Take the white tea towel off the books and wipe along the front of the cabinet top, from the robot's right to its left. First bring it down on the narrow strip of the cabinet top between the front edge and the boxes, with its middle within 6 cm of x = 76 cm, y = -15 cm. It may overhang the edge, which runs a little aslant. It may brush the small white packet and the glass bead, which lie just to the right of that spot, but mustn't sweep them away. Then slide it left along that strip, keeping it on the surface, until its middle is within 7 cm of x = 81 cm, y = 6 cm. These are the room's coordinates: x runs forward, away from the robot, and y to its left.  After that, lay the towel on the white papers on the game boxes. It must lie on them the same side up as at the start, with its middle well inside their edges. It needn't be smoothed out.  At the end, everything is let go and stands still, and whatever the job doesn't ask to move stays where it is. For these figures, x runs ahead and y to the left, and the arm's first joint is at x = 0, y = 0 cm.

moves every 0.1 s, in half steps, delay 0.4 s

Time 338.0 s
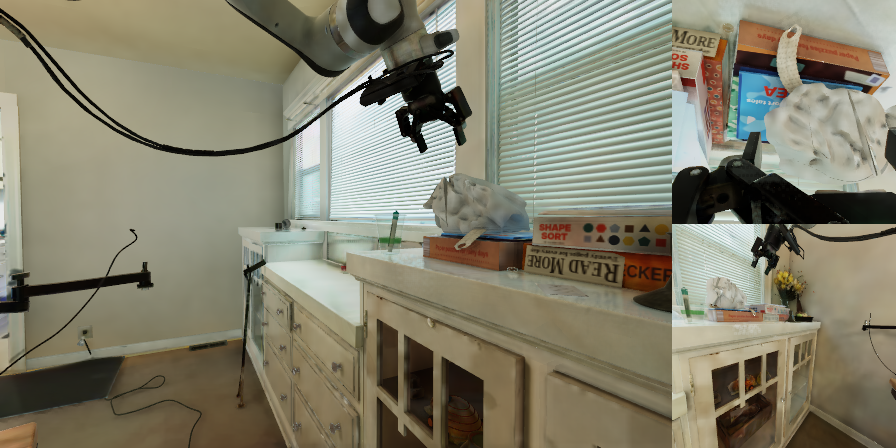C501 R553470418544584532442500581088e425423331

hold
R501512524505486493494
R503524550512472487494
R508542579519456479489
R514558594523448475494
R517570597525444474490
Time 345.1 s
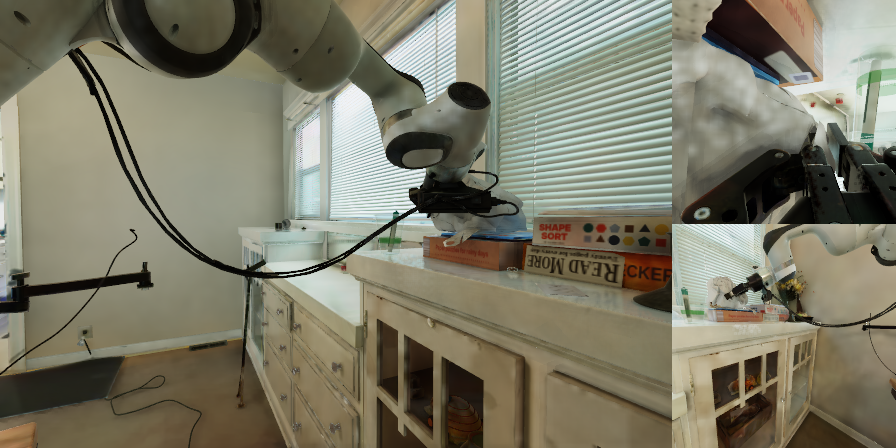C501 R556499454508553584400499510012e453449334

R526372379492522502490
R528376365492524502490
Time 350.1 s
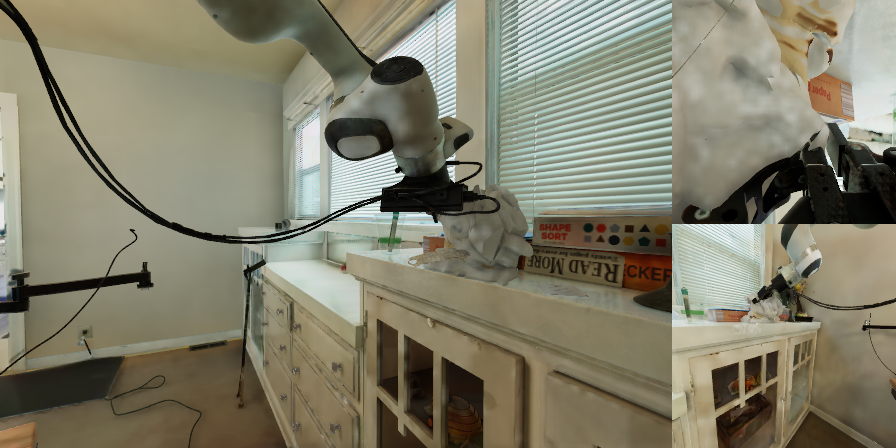C501 R552504424540559570413500549011e436428324

R442510581497506499490
R440506586498508501490
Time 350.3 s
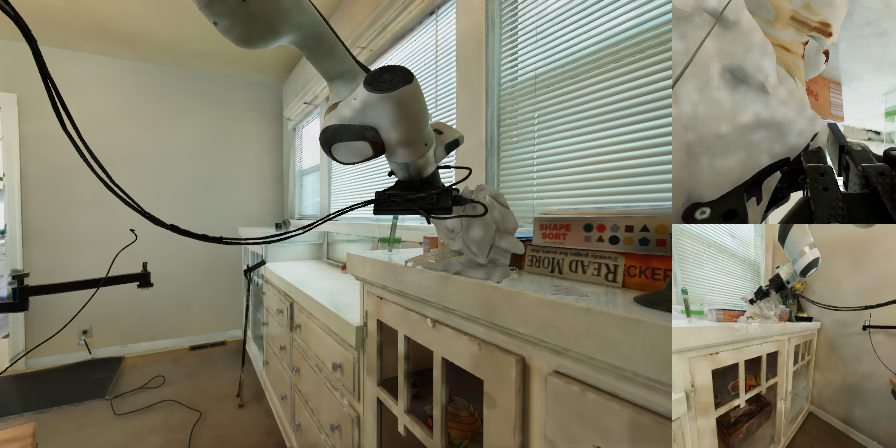C501 R550505428540558571413500549011e436428326

R441504588498508501490
R454504573498508501490
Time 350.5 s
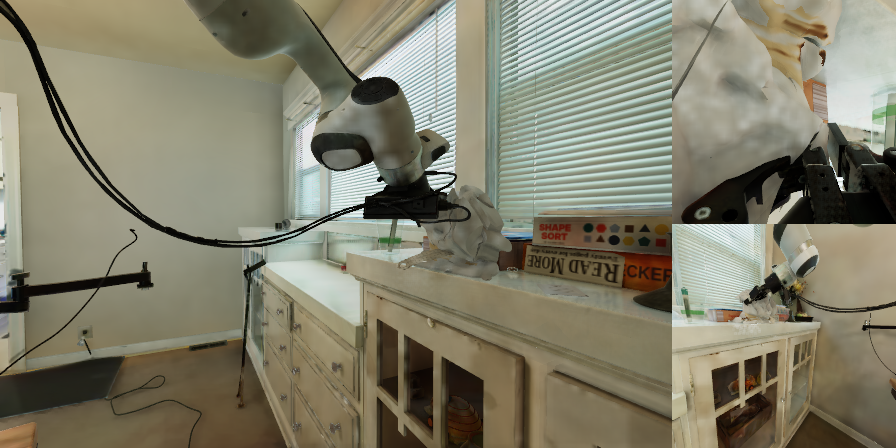C501 R545507435540558571413500549011e436429329

R467504559498508501490
R488502533498506501490
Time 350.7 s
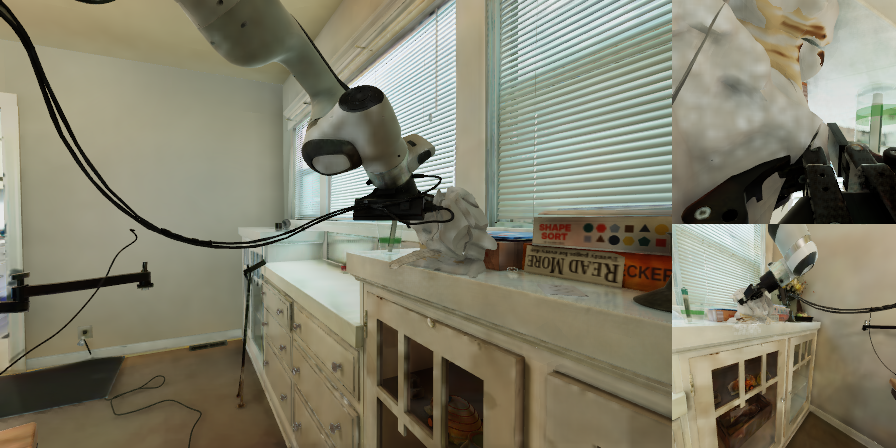C501 R540507442540558571413501549011e435430331

R503502514500506500490
R511500504
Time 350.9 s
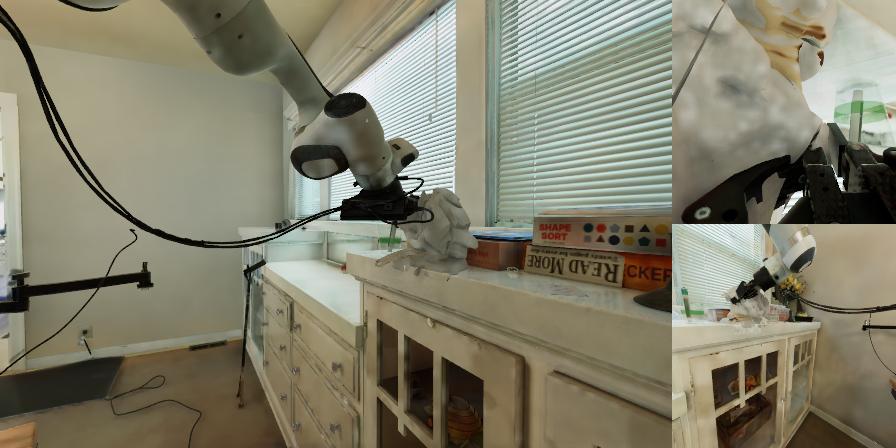C501 R534507449541558570413500550011e434430335

R513500500
R511502499
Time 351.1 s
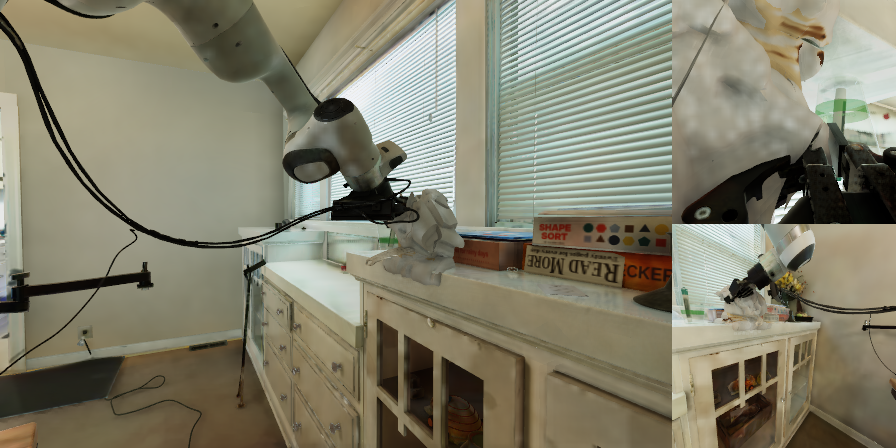C501 R531508453541559570414500550011e432430337

R511502499
R507502501
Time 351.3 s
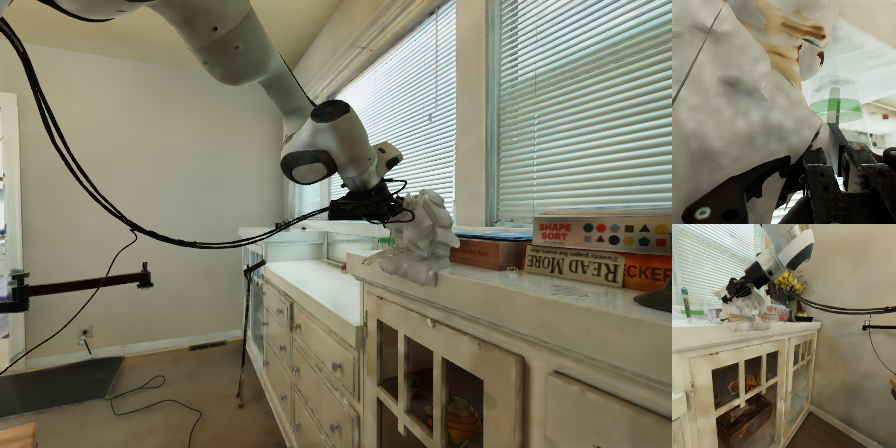C501 R530508455541559570414500551011e432430338

R505502502
hold
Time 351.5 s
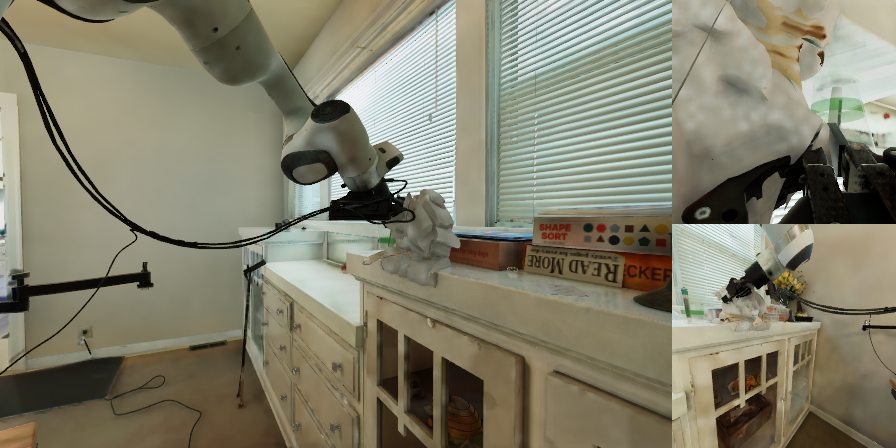C501 R530508455541559570414500551011e432431339

hold
hold
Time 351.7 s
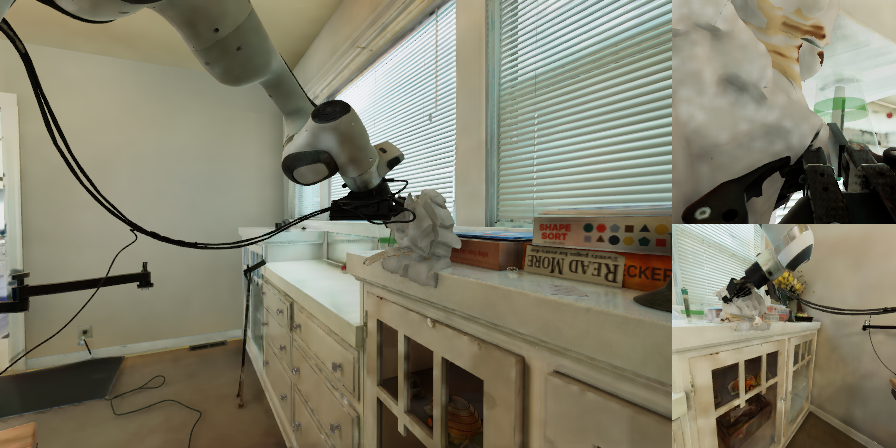C501 R531508454542559569415500552011e432431339

hold
hold
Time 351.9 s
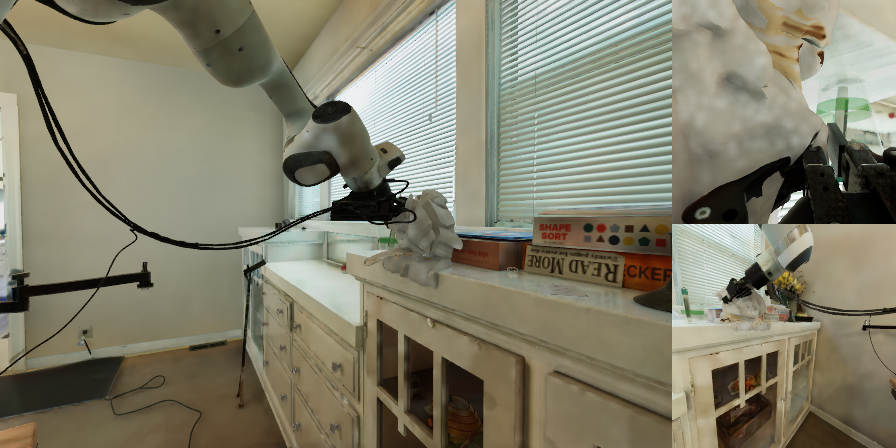C501 R532508454543559569415500553011e433431339

hold
hold
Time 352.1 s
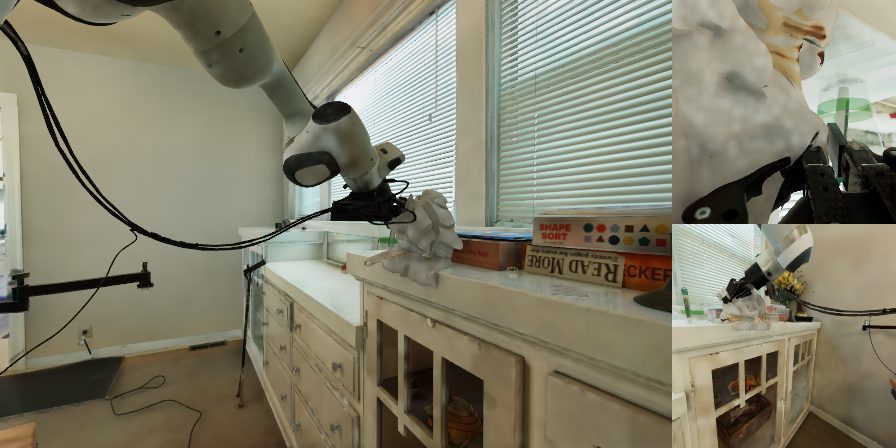C501 R532508454543559569415500553011e433431339

hold
R508474476
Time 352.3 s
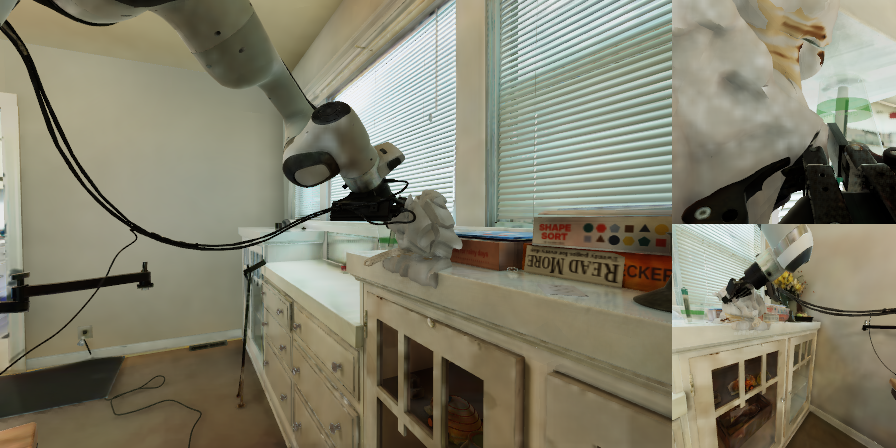C501 R532508455543559569415500553011e433431339

R519448453
R531412424500502500490
R532384403501502502490
R533362393502504504490
R533354387500504504490
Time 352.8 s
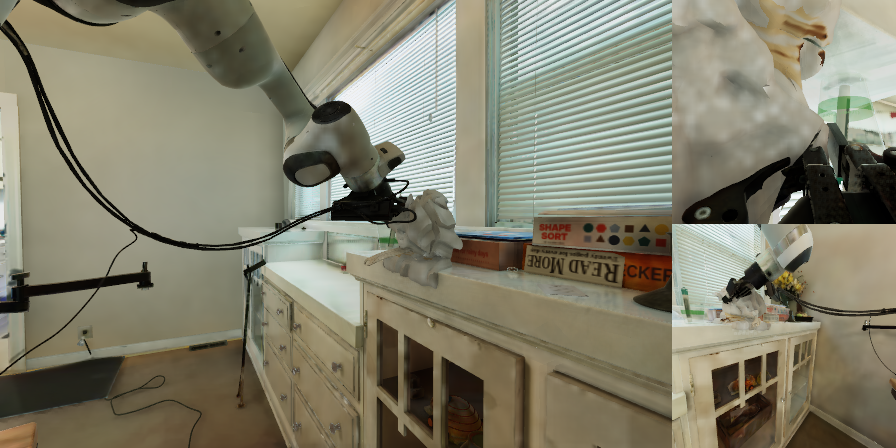C501 R533507454544558569415501553011e432431339

R531340388500508504490
R532328390500510504490
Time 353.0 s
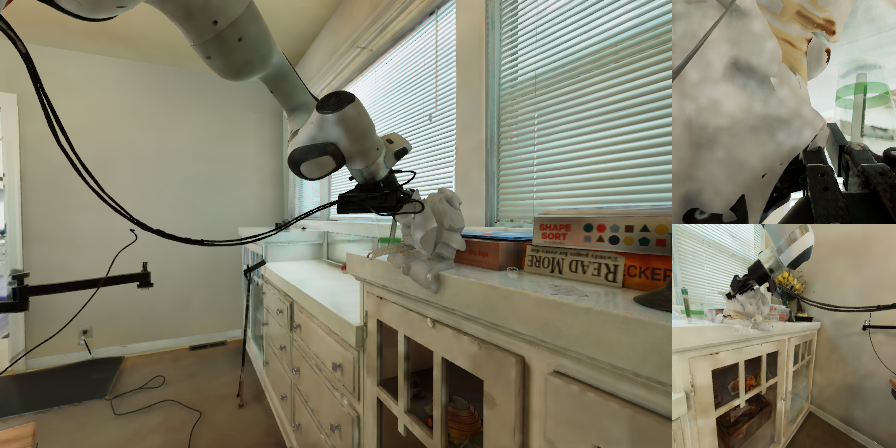C501 R537501450546557568416502555011e431429337

R537316392502516504490
R543308395504518503490
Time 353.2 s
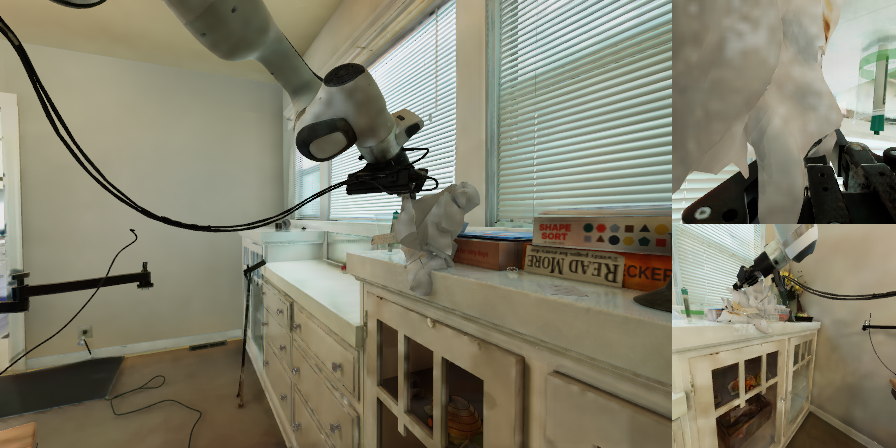C501 R543490443548556568418502557011e428426334

R553322392504522503490
R561340391505524502490
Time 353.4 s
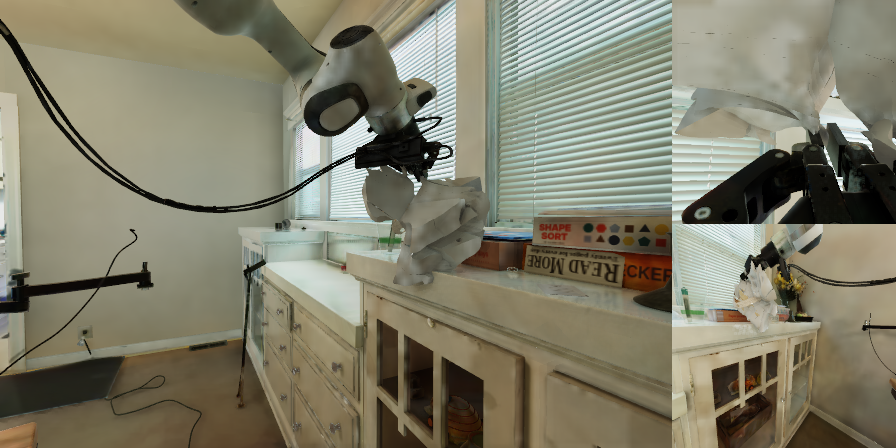C501 R547480437550555567419502558011e425423331

R582370378505530502490
R599392367506534499490
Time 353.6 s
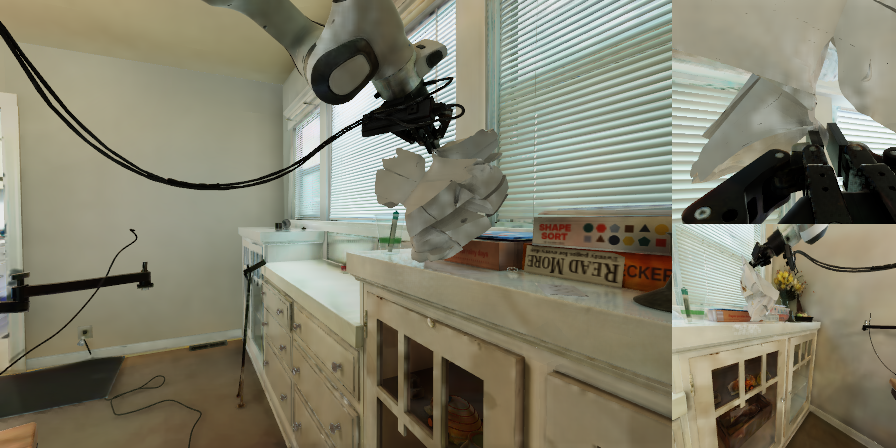C501 R552462427555554564423503563011e420420326

R620410352507540496490
R636420344507546496490
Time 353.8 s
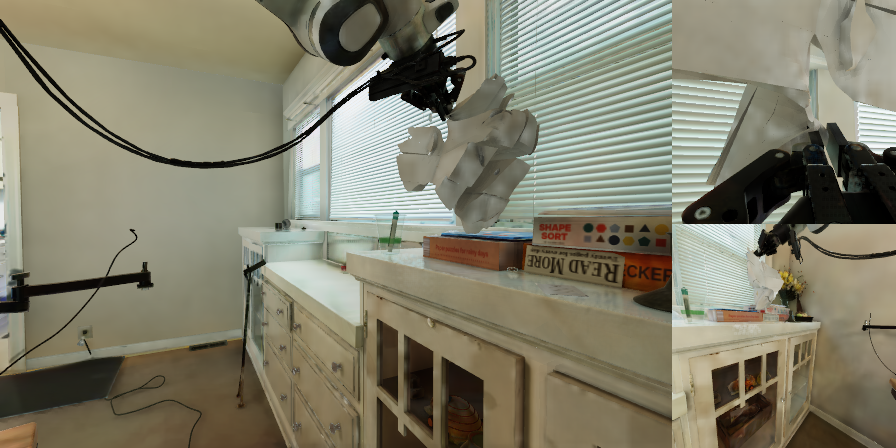C501 R557447419560552561427503568011e418418324

R643442349507544496490
R645458357506540495490
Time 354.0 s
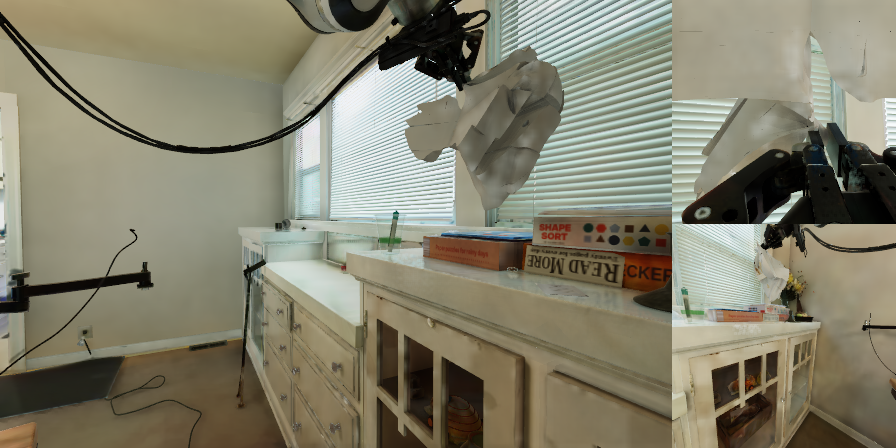C501 R563436409566549557433502575011e418418322

R640482369504530496490
R636498375503522496490
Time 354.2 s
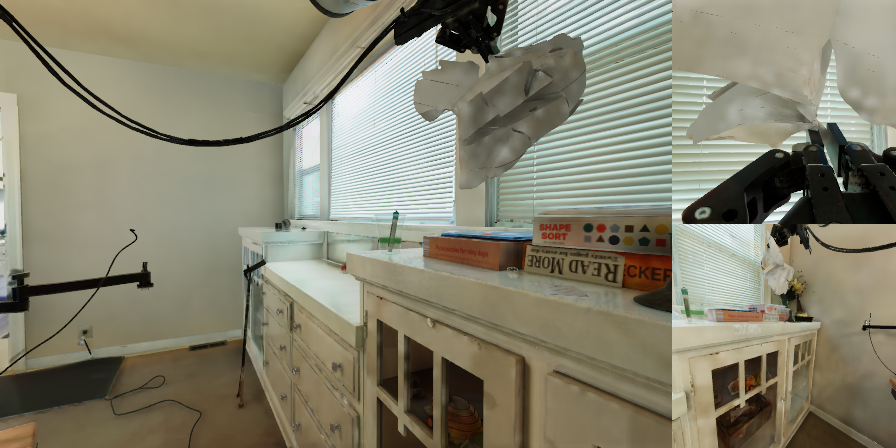C501 R572428397573547550442502582011e420418321

R631508378502516499490
R627512380503512501490
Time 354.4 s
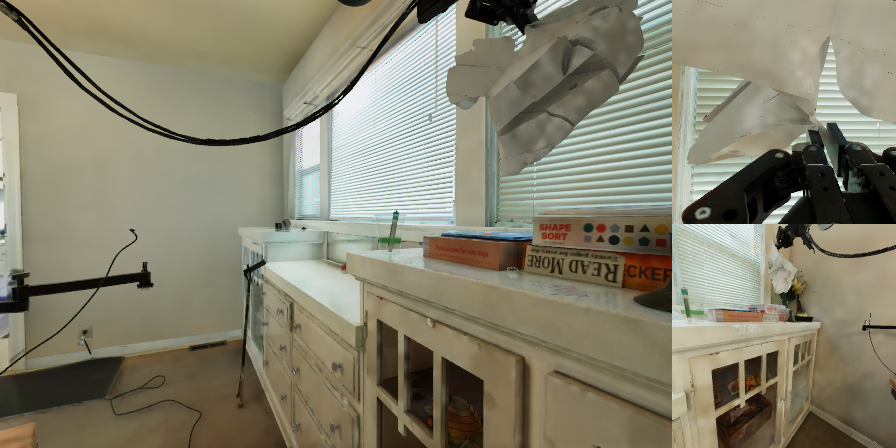C501 R581422385580544542453501588011e423420321

R619514390503508501490
R611514401502506499490
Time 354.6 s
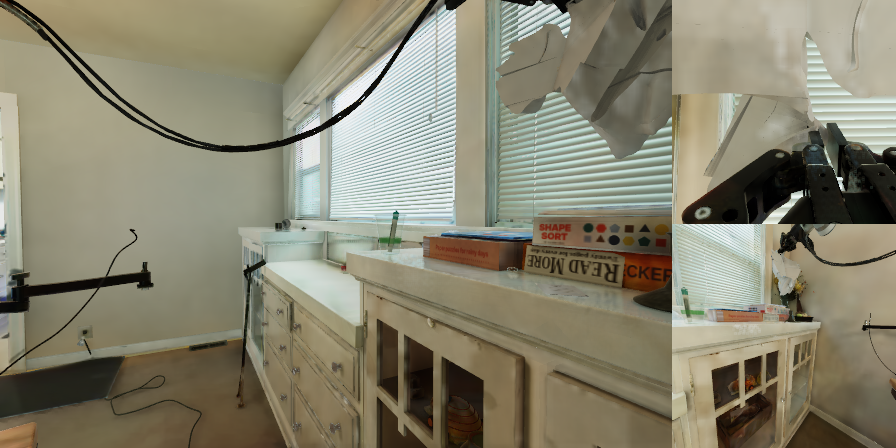C501 R591421375584542535461501592011e429423321

R592518429
R577522452
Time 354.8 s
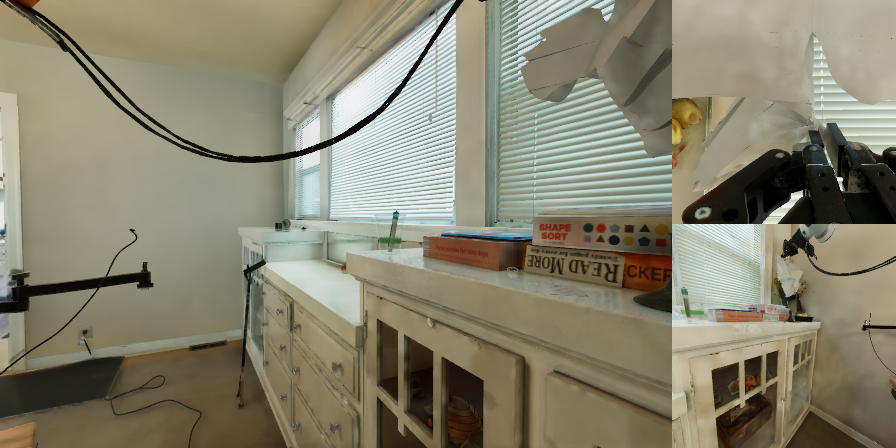C501 R600421365586541530466502594011e435427321

R554530491
R539536520502492499490
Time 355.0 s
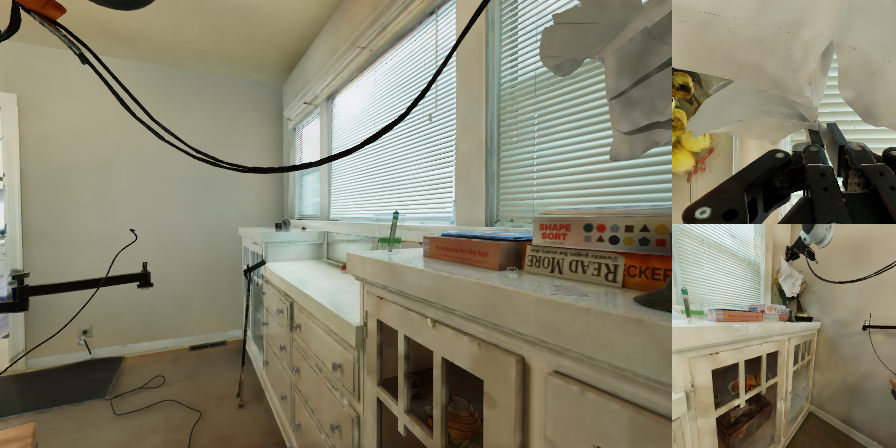C501 R608423356587541527470501595011e442432320

R525546550503490501490
R516554568503490501490
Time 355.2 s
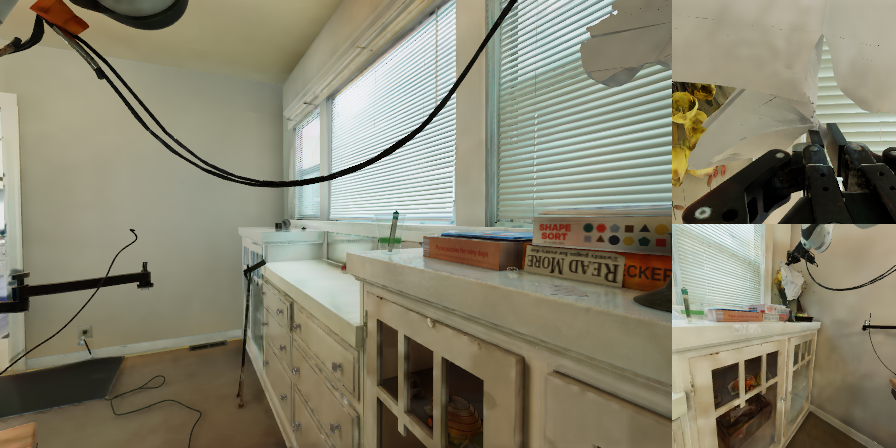C501 R614424350588541524473501596011e448437320

R509554585501486502490
R503554595501484502490
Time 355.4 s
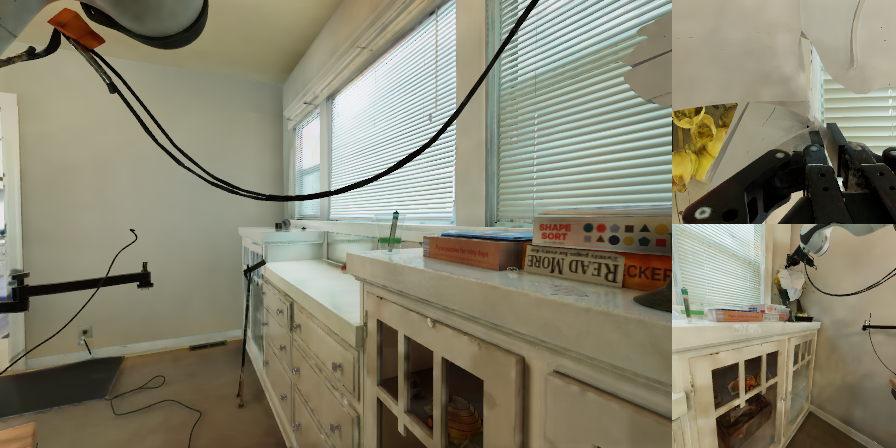C501 R618427349588540524473502596011e452442320

R500564606501482502490
R500574610501480502490
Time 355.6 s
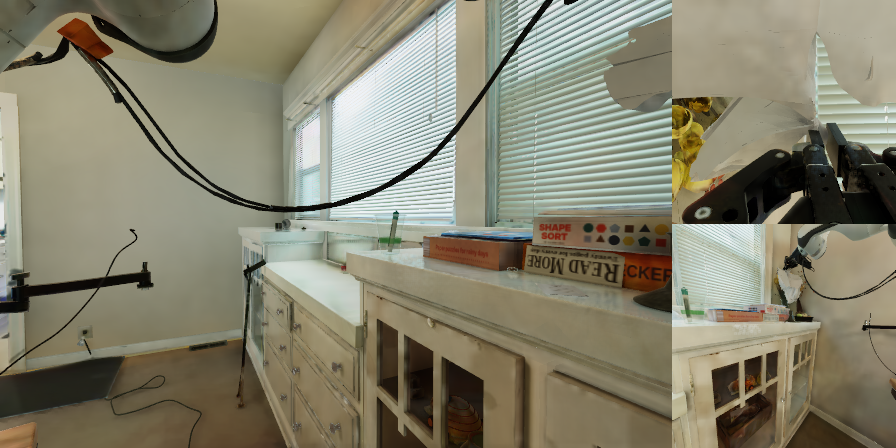C501 R620431353588541525472501596011e454445321

R500606619499476503490
R502634624497474504490
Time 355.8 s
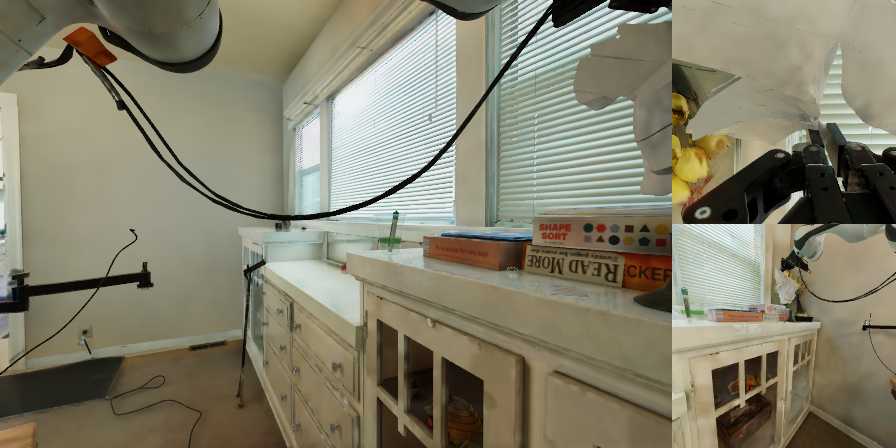C501 R620435361587541528469501595011e455447323

R501648621497474504490
R497652614498476501490
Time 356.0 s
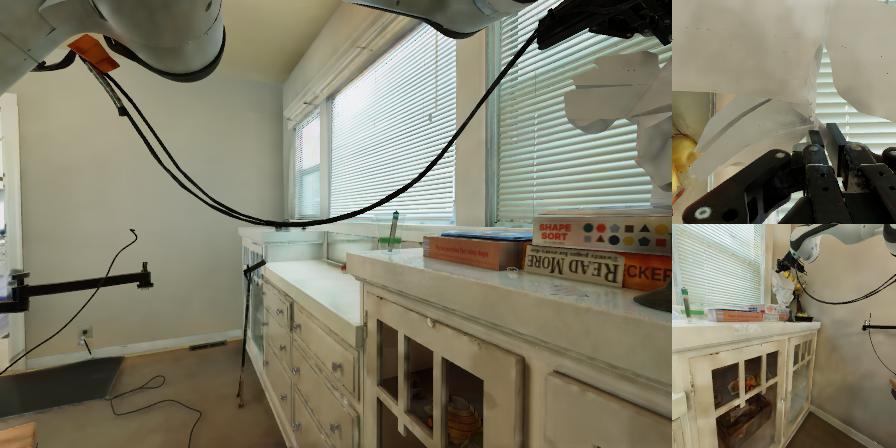C501 R619440370585542532465500594011e456449326

R493644602498476501490
R488636591500478500490
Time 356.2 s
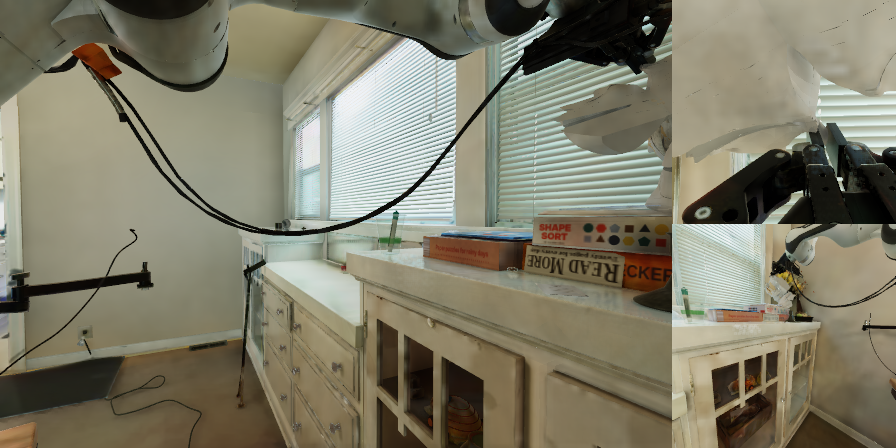C501 R618447380582543536460500591011e456451329

R482624576501480502490
R480614566501480502490
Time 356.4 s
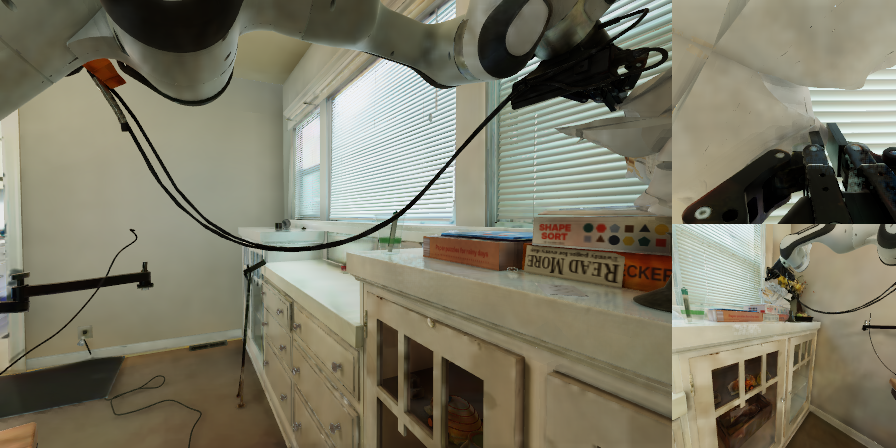C501 R617459391579545541454500589011e458455332

R481596550499484503490
R481578539499486503490
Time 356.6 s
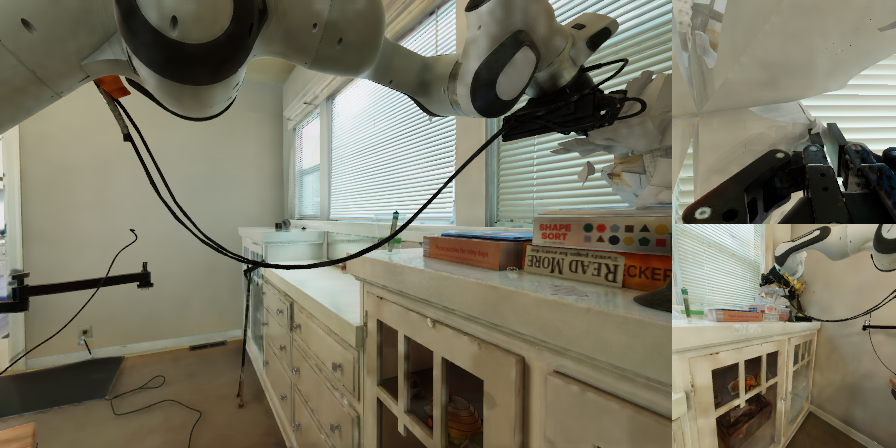C501 R616470400577546545449501586011e459460334

R488550517501490502490
R493528504501492502490
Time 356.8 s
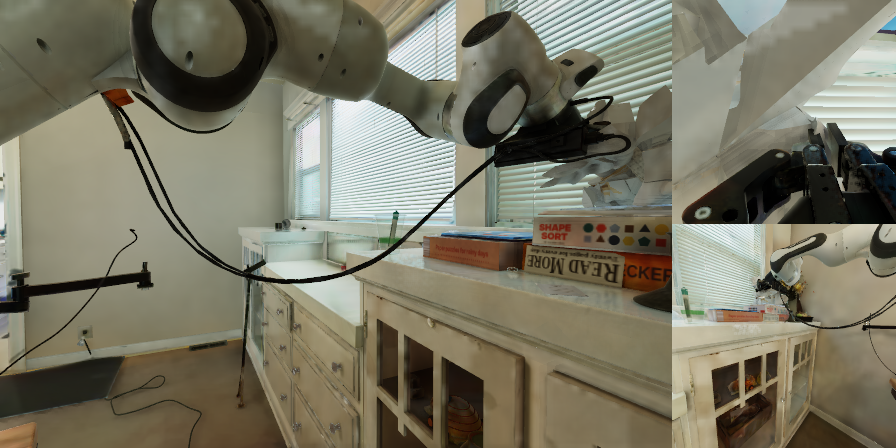C501 R615480407575546548445501584011e460464336

R496516493
R499512489
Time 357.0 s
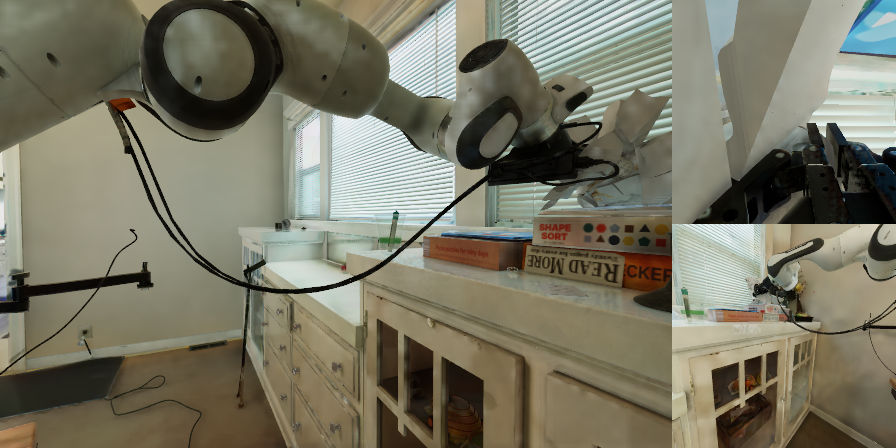C501 R613487412573547551442501582011e461466337

R500512487
R500512487
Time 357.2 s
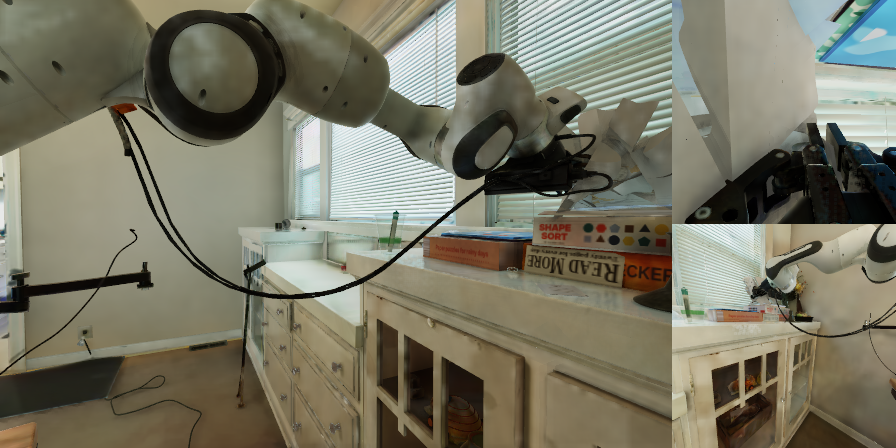C501 R613490415572547552441501581011e461468338

R498512487
R499512489
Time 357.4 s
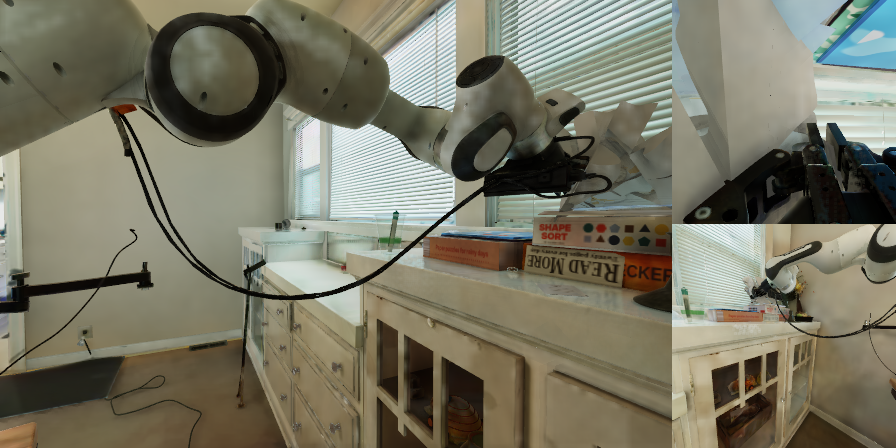C501 R612490415572546552441501580011e461468338

R497508495
R496504497
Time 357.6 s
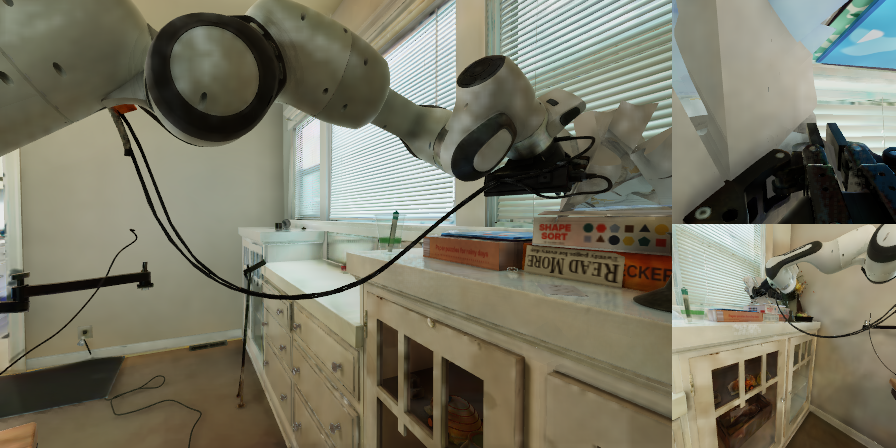C501 R612490415571546553440501580011e461468338

R496502500
R496502500
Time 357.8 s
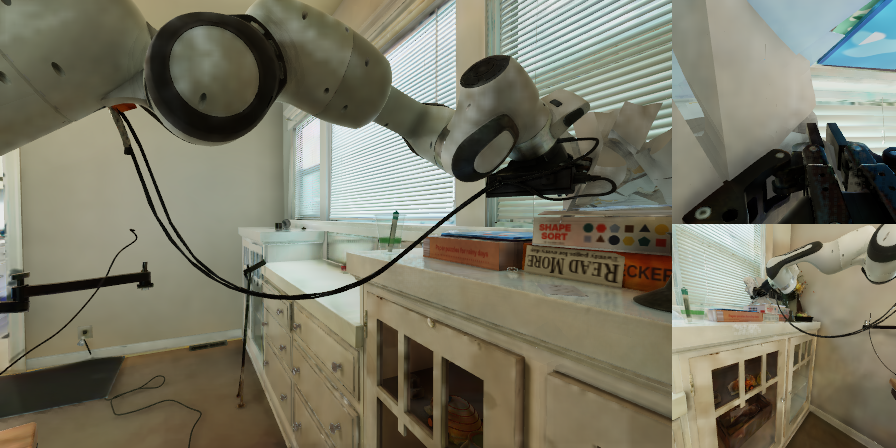C501 R613491415571546553440500580011e461468337

R496502500
hold
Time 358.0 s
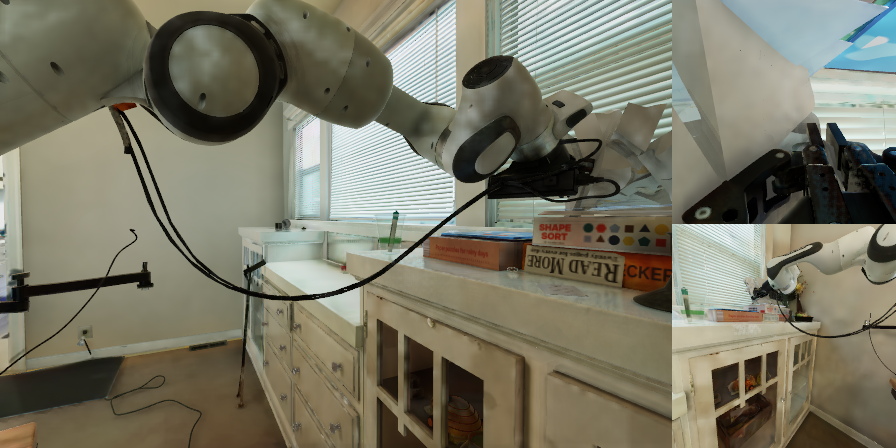C501 R613492414571546554439500580011e461468337

hold
hold
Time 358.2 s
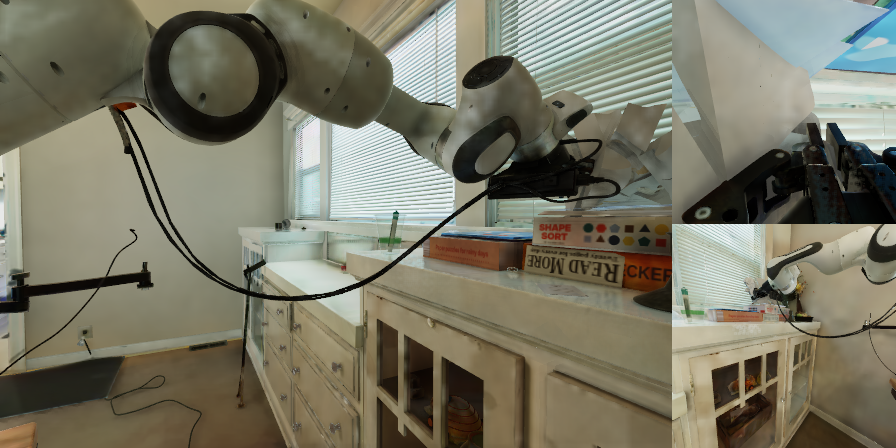C501 R613492414571546554439500579011e461468337

hold
hold
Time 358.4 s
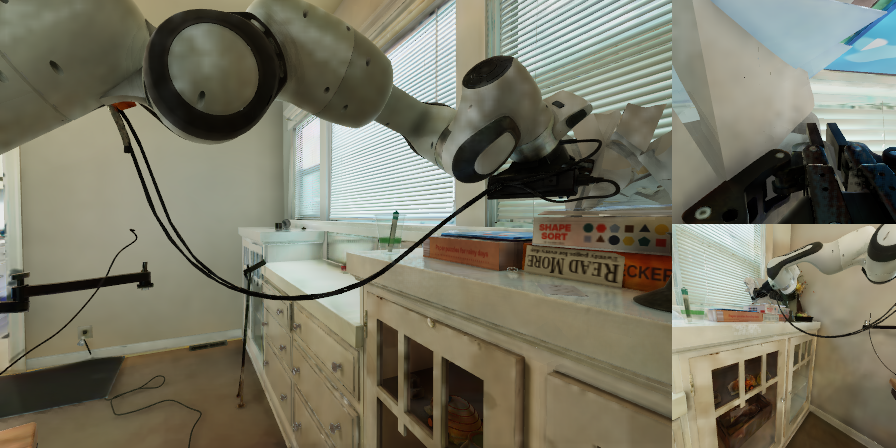C501 R613492414571546554439500579011e461467337

hold
hold
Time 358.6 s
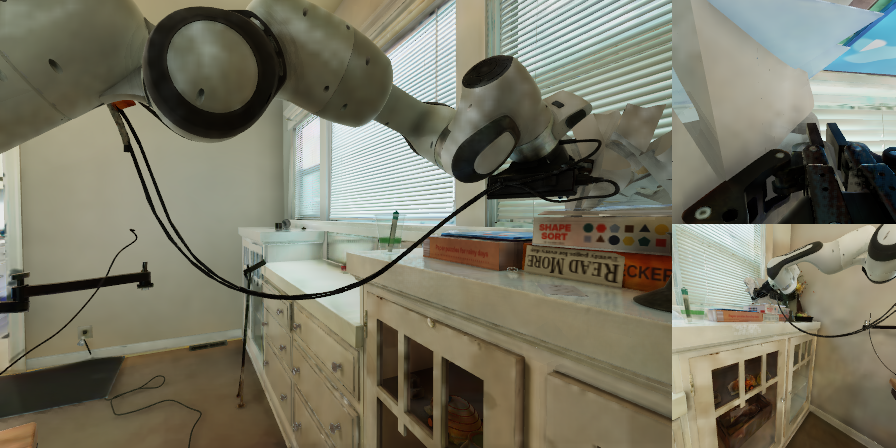C501 R612492414570547554439500579011e461467337

R501498502500500500539
R501498502500500500540
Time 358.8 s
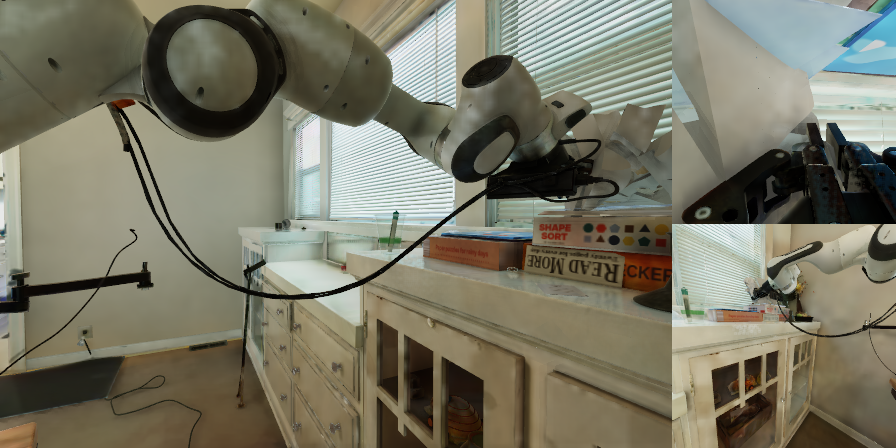C501 R612492414570547554439500579011e461467337

R501498502500500500539
R502496499500502500529
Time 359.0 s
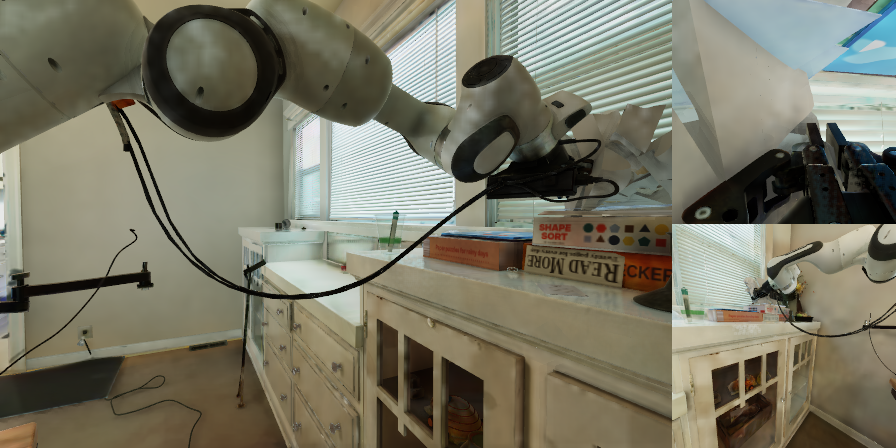C501 R612492414570547554439500579011e461467337

R502496499499502498519
R502496499499502498509
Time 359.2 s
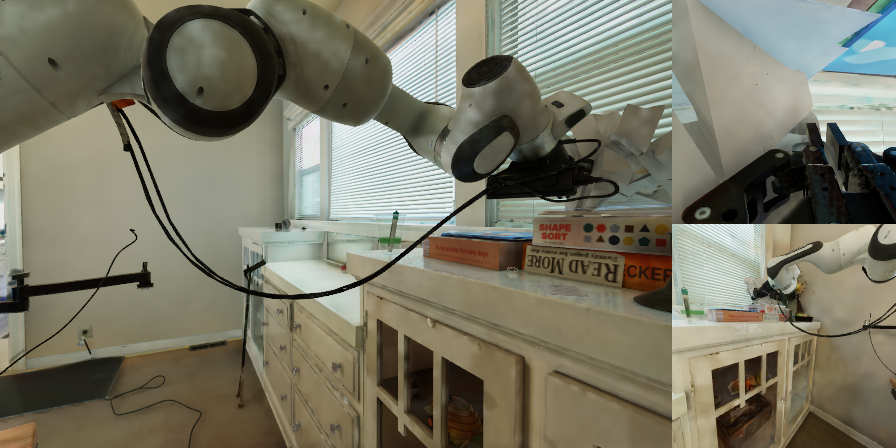C501 R612492414570547554439500579016e461467337

R502496499
R503494501
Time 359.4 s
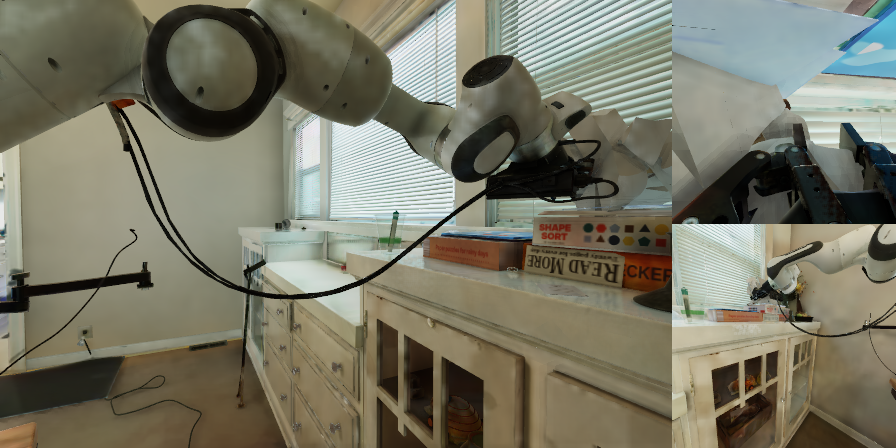C501 R612492414570547554439500579036e461467337

R501494502
R501494502
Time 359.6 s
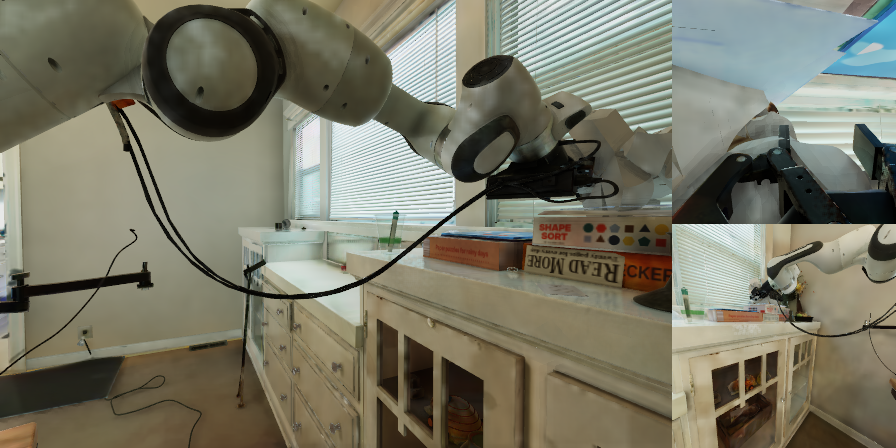C501 R612492414570548554439500579050e461467337

R502496504
hold
